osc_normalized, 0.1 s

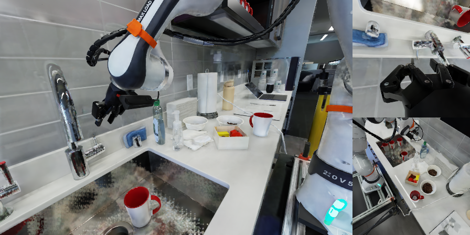R 646 267 182, 52 30 -80, -30 94 16, 46. Camera 106 452 354, 64 -70 -32, -74 -67 -5

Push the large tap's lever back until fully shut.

[-0.002, 0.002, -0.002, 0.000, 0.000, 0.000, -0.19]
